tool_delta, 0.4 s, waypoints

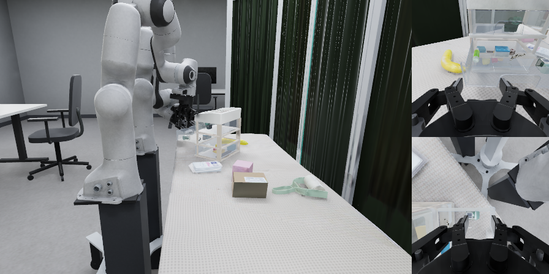R -117 284 1324, -11 99 -6, -83 -6 56, 42. L -72 353 1474, 76 42 -50, -55 0 -84, 66. Camera 440, 0 26 97, 100 0 0

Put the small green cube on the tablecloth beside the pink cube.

R498501502500500500500 L503501502499501501485
